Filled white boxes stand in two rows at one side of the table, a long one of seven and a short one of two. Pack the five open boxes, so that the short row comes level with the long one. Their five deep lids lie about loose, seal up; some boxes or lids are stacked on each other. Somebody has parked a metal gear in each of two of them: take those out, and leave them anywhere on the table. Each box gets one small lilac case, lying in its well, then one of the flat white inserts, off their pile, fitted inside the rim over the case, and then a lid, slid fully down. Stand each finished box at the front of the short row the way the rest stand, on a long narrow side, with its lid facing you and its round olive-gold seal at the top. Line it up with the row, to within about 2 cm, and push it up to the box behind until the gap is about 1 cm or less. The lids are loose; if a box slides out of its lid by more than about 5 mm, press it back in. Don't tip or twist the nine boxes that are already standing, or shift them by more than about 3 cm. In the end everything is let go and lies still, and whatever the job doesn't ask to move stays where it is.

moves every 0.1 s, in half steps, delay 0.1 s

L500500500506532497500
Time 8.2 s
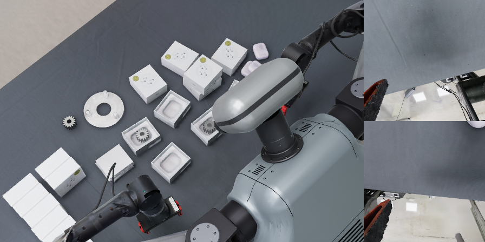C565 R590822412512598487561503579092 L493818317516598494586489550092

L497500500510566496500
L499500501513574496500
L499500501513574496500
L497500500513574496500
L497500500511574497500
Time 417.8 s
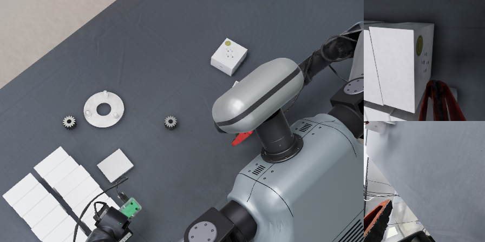C565 R544824384436559450522576561091 L454824317483597519569526433000

L499468496
L500474497
L494478503499500501540
L489480508499502501540
L486480514500502500540
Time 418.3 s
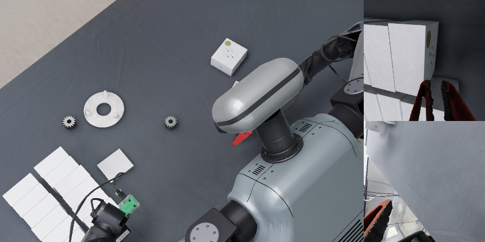C565 R544824384436559450522576561091 L453817318482597519569526432030

L484480515500500500540
L483480514500498500540
L484480513499500499533
L490488507497500500517
L497496503499500501506
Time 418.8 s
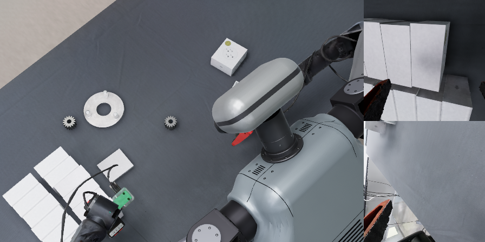C565 R544824384436559450522576561091 L449813321482597519569526432091

hold
hold
hold
R500488500
R501476501
R501480501
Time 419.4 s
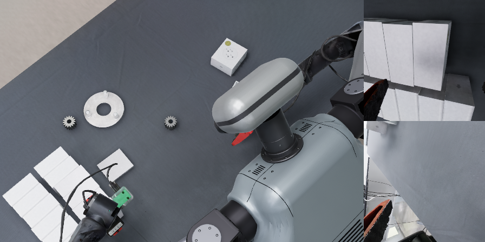C565 R544822383436558449521576561091 L449813321482597518569525432091

R500494506527478519500
R500500503550456537500
R500500500557448545500
R501500499555448545500
R500502500555448545500
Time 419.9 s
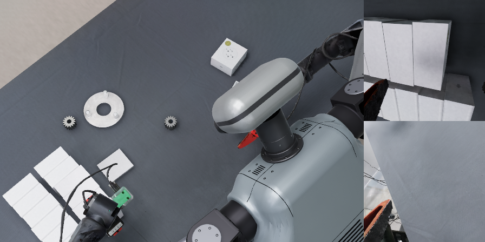C565 R544821384436558450473545585091 L449813321482597518569525432091

R500502500556448543500
R500502500557450545500
R499500501556450546500
R500502500532470524500
R501502499507494504500
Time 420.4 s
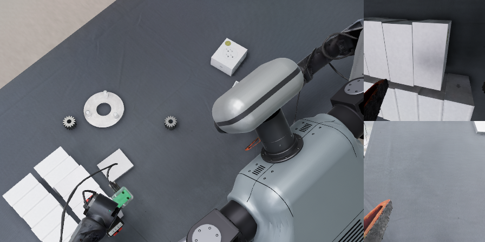C565 R544821384436558450432488573091 L449813321482597518569525432091

hold
hold
hold
hold
R500510511504498496500
R499530545517496489500
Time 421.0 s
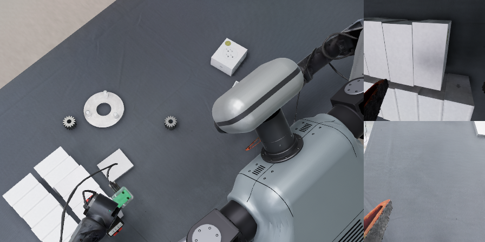C565 R544821384437559450432489572091 L449813321482597518569525432091

R497550589530494479500
R498558630540490469500
R505544649543484464500
R509516653537480464500
R514488640529478466500
